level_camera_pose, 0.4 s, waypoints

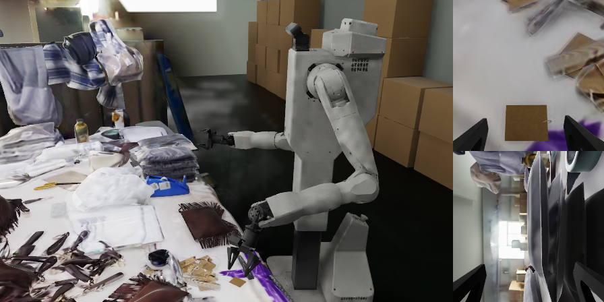R -177 789 2395, -99 -2 10, -2 100 0, 79. L 41 890 1195, -38 76 -53, -79 3 61, 68. Base. Camera 940, 0 34 94, 100 0 0
R456697849401498510498600500079 L510723549462576447421503561068 B500500500

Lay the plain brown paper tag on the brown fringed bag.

R456697849401498510498600500080 L511728547463576447421504561070
